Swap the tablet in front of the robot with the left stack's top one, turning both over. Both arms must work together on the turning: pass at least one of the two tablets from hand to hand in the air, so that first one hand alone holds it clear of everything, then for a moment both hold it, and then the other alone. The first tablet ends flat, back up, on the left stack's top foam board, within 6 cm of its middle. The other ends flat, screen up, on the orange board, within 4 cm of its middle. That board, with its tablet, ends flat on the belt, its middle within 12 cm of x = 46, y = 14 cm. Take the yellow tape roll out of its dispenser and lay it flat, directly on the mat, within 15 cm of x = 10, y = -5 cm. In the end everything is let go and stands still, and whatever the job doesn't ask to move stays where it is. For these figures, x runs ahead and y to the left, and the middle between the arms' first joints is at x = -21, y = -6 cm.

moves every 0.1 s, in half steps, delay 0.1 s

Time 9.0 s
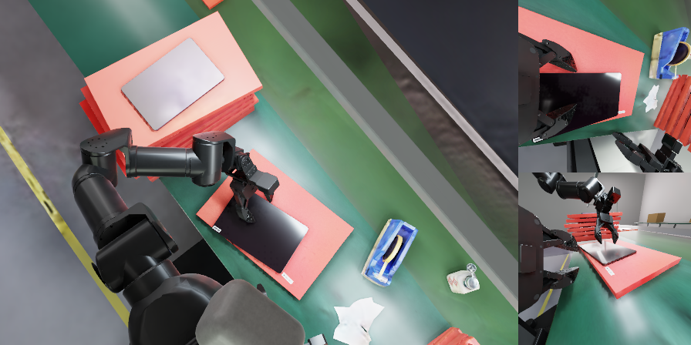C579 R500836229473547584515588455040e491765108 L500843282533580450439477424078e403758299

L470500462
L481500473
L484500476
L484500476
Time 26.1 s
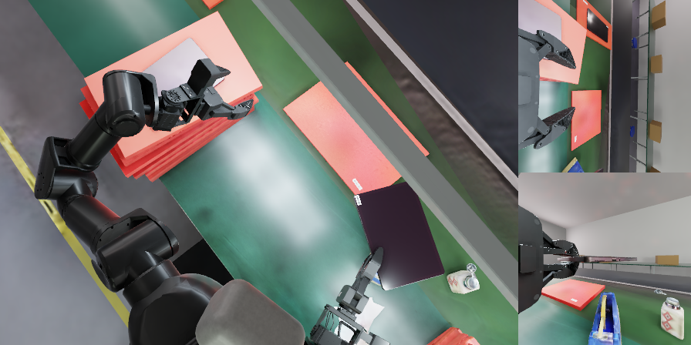C579 R577788256552504585498600496010e501780125 L488768359564560549562498421091e389755290

L460530544490496502500e486484498
L452532549490496502500e484480498
L442536552490496502500e482480497
L433538552490498502500e482478497
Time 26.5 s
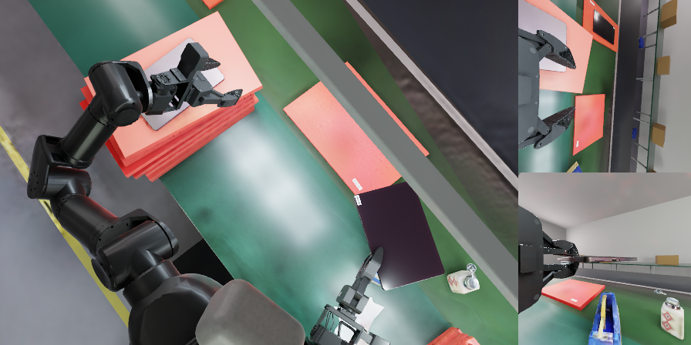C579 R577788256552504585498600496010e501780125 L480775368563563545563494422091e387751289

L427538550488498504500e483476499
L421538545487498505500e485474500
L415536543489498506500e485474500
L411534537489498506500e486476498
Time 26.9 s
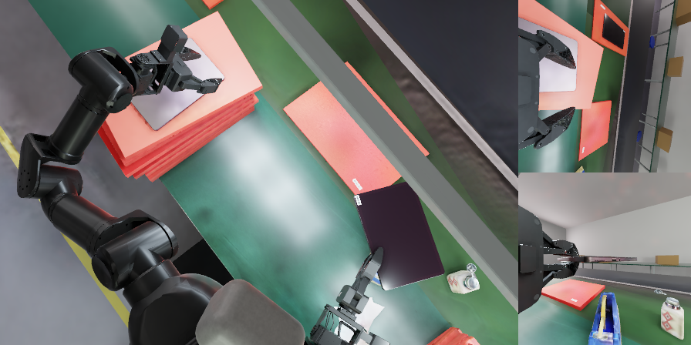C579 R577788256552504585498600496010e501780125 L465783377561569540563489423091e384747289

L411530528489500506500e487476499
L411526522489500506500e487476501
L414524514488500508500e488476502
L420520510488500508500e492478503
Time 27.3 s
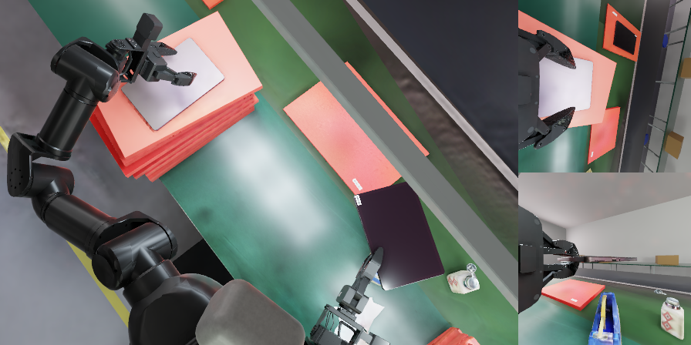C579 R577788256552504585498600496010e501780125 L447789382558574533563485424091e381742289

L429514505489500506500e494480504
L436510502490500504500e495482502
L448506500492500503500e495486502
L463504500494500504500e497490501
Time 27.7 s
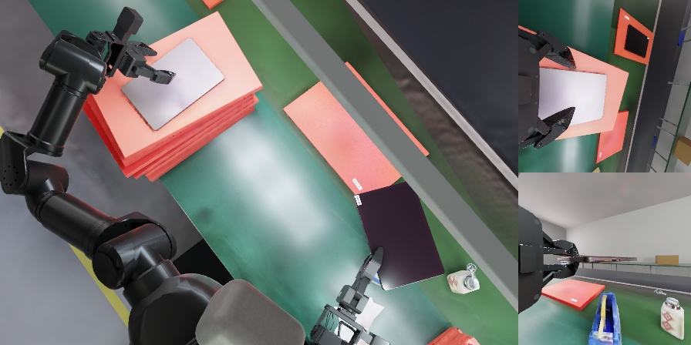C579 R577788256552504585498600496010e501780125 L432793383555579526563481425091e379738289

L478502500e499494502
L493498501e499498502
hold
hold
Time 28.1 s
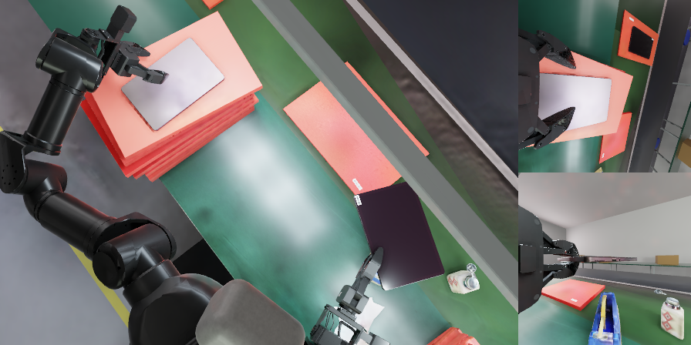C579 R577788256552504585498600496010e501780125 L429793383554581525563481425091e379737290

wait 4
L503504499
L505510498
L504510495
L507510494
L507512494
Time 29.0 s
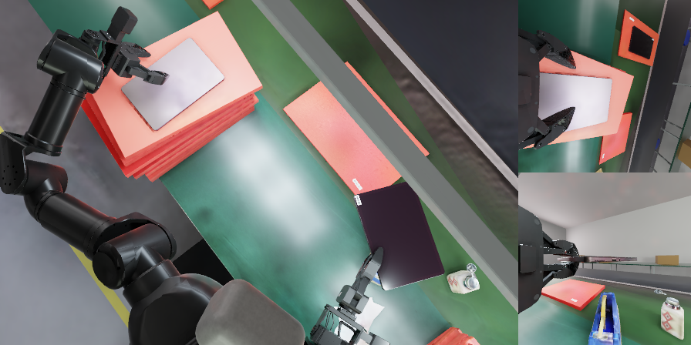C579 R577788256552504585498600496010e501780125 L430794382554581525564481425091e379738289

L507512494
L503512497
L503514499
L501512498
